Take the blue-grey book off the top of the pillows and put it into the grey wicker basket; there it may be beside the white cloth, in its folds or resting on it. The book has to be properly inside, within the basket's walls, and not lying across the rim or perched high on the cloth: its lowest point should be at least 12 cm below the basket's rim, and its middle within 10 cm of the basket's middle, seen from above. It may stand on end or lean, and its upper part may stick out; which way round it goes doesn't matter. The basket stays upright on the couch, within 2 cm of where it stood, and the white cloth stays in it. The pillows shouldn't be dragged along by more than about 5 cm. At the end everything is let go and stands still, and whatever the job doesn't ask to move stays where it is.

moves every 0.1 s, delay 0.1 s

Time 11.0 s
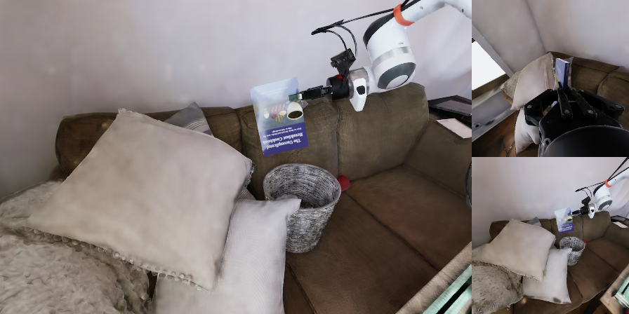C534 R550577447405532501511532594010e652482363

R544531484516497499490
R538530487513497500490
R529521492510498502490
R522515496508499503490
R514504500505500504490
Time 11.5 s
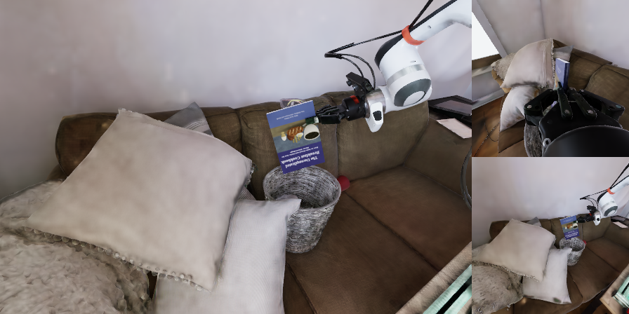C534 R565592442407538502508513599010e654481363

R508496502503501505490
R504489503502501505490
R503487503501502505490
R503486504501502505490
R503486504501502505490
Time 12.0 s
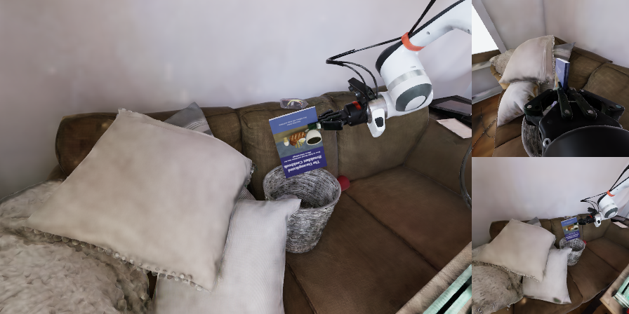C534 R567596441408538502506510599010e655482364

R503487504501502505490
R503489503501502504490
R502493501
R501496498
R500499497
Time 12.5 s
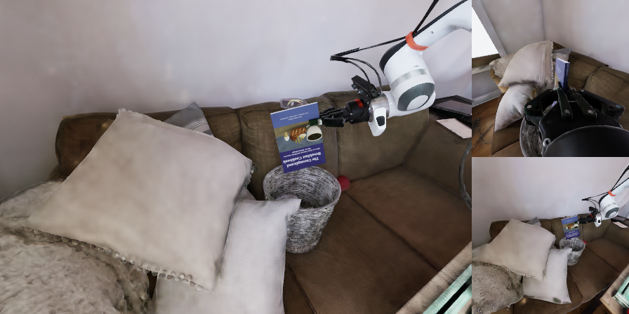C534 R568592443406534504508510599010e655482364

R500500497
hold
hold
hold
hold
